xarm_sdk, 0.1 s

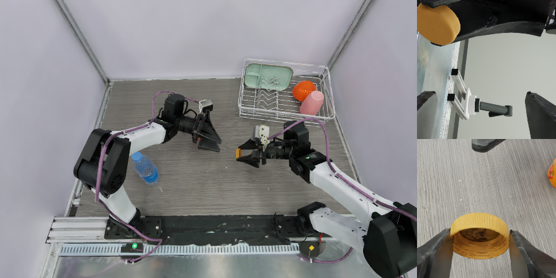R 219 -82 170, 18 95 -26, 98 -17 9, 39. L 242 -3 208, -28 -96 -9, -6 -8 100, 61. Camera -115 16 852, 50 2 -87, -1 -100 -2
right.set_servo_cartesian([218.8, -82.3, 170.5, 161.4, -74.1, 98.3])
right.set_gripper_position(380)
left.set_servo_cartesian([242.0, -3.0, 208.5, 95.1, -1.9, -16.2])
left.set_gripper_position(597)

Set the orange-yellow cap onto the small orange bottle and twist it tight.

right.set_servo_cartesian([210.0, -78.6, 199.3, 155.5, -83.3, 100.7])
right.set_gripper_position(271)
left.set_servo_cartesian([231.8, -7.1, 210.3, 92.1, -1.2, -17.6])
left.set_gripper_position(604)
